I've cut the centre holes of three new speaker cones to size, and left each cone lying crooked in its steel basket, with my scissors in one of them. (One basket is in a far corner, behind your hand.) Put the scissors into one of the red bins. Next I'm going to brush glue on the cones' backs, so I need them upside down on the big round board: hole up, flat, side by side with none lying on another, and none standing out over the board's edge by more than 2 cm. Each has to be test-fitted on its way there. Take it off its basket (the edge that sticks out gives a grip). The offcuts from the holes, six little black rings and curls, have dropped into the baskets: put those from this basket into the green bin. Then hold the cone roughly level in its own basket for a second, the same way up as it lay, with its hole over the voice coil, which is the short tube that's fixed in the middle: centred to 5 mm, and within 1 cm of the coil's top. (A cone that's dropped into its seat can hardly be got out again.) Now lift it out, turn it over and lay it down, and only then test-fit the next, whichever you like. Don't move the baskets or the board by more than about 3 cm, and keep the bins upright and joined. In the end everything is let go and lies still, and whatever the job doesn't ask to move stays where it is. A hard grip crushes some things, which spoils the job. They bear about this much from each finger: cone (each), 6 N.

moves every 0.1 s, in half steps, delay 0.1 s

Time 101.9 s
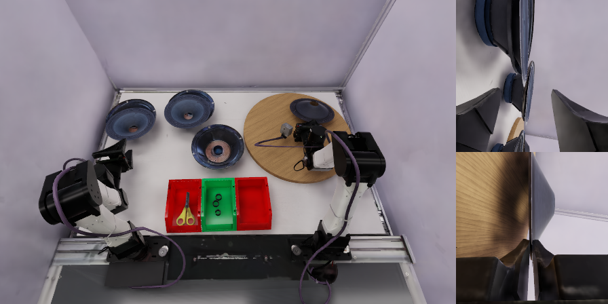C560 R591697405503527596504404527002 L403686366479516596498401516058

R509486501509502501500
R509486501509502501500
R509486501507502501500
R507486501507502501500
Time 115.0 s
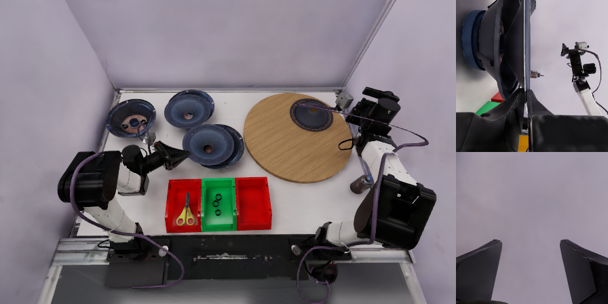C560 R631647387536523590512403520070 L464686359576514563510401509002

L507522475500508500500
L506520474498506501500
L507514475500506500500
L507512475500506500500
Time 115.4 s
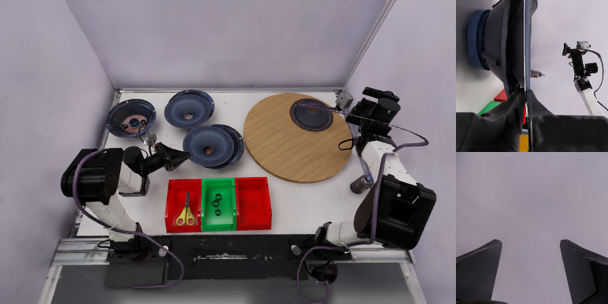C560 R631647387536523590512403520070 L464688358577513563510401509002

L506512478498506501500
L505512476498506501500
L505512476497506499500
L505510481497506499500
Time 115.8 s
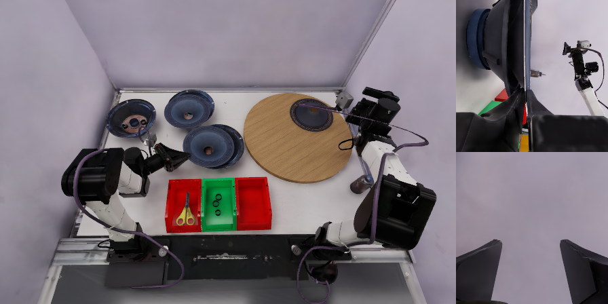C560 R631647387536523590512403520070 L464689357577513562510401509002

L505504487
L504500494
hold
hold
